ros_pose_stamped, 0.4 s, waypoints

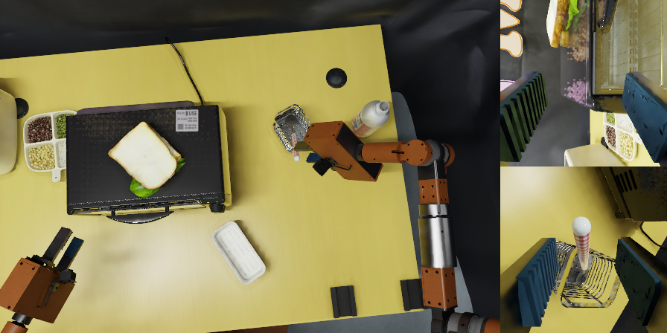R 617 -159 159, 2 59 -81, 33 76 56, 38. L 318 300 237, 93 -17 -32, -34 -10 -93, 51. Camera 427 -65 1100, 14 3 -99, 20 -98 0
right_pose: {position: {x: 0.6166, y: -0.1590, z: 0.1588}, orientation: {x: -0.163, y: -0.936, z: -0.308, w: 0.040}}
right_gripper: {position: 0.0385}
left_pose: {position: {x: 0.3175, y: 0.2998, z: 0.2373}, orientation: {x: -0.571, y: 0.579, z: -0.476, w: 0.336}}
left_gripper: {position: 0.0508}

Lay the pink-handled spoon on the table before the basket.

right_pose: {position: {x: 0.6131, y: -0.1359, z: 0.1298}, orientation: {x: -0.154, y: -0.938, z: -0.308, w: 0.044}}
right_gripper: {position: 0.0167}
left_gripper: {position: 0.0500}
